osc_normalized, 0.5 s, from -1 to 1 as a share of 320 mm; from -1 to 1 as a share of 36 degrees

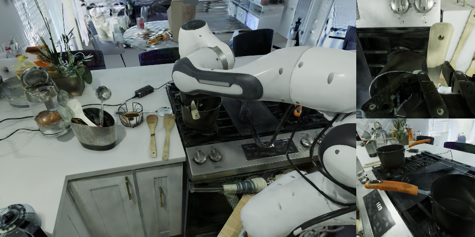R 407 -159 232, 8 -20 -98, 68 72 -9, 25. Camera 8 440 758, 49 -61 -63, -78 -62 0

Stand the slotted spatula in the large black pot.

[-0.125, -0.163, 0.019, 0.191, 0.273, 0.143, 1.00]
